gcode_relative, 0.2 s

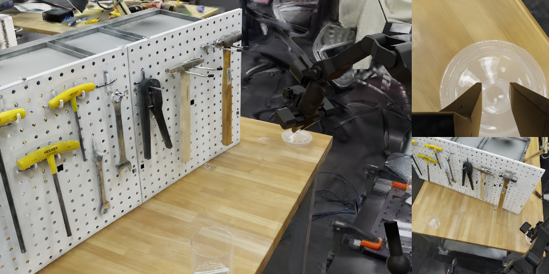R 474 -260 40, 35 -19 -92, -49 -87 0, 17. Camera 13 972 731, 47 -73 -49, -84 -54 0

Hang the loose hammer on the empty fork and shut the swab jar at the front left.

G91 G1 X-2.9 Y20.3 Z25.5 A0.2 B0.2 C0.9 S0.0
